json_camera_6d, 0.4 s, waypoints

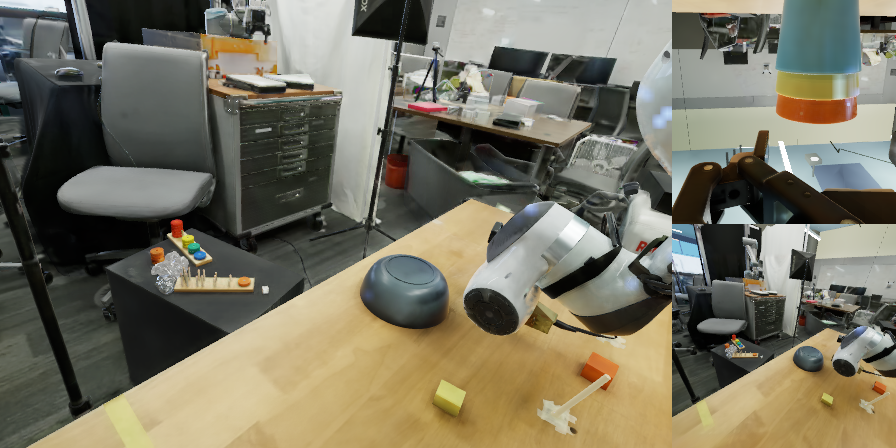R 398 21 719, 61 -26 75, -78 -36 51, 87. Camera 435, 10 -88 -46
{"arm": {"position": [0.398, 0.021, 0.719], "rotation": [-0.136, 0.896, 0.422, -0.784, -0.358, 0.507], "gripper": 0.087}}

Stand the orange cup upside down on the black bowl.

{"arm": {"position": [0.446, 0.005, 0.781], "rotation": [-0.110, 0.888, 0.446, -0.779, -0.356, 0.516], "gripper": 0.088}}
